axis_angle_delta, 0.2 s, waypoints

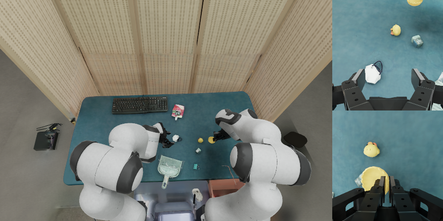R 444 -264 109, -1 37 -93, 8 -93 -37, 6. L 421 32 138, 27 -67 -69, -93 -36 0, 65. Camera -89 45 1193, 57 2 -82, 5 -100 1

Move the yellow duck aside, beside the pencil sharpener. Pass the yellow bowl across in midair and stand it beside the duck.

right position: 1.2 -2.1 -4.4; rotation: 0.16 0.59 0.79 1.9; gripper: 0.0
left position: -0.3 -0.1 0.9; rotation: 0.09 0.12 0.99 4.6; gripper: 6.5
